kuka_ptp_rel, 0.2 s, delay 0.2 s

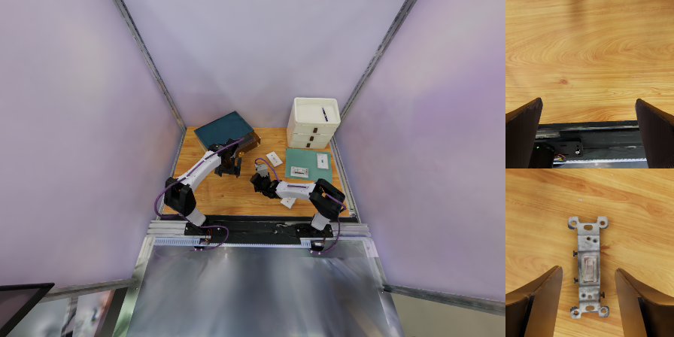R joints 58 97 53 -9 30 33, 261 -15 49, 70 17 -69, 26 -97 2, 50. L joints -28 92 80 -65 -6 -23, 272 168 145, 24 -2 -97, -7 -100 0, 85. Camera -158 25 954, 50 1 -86, 2 -100 0

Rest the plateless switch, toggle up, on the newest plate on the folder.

R: PTP_REL {A1 0.02, A2 0.37, A3 -0.26, A4 0.67, A5 0.01, A6 0.02}
R: GRIP(49.9)
L: GRIP(85.4)
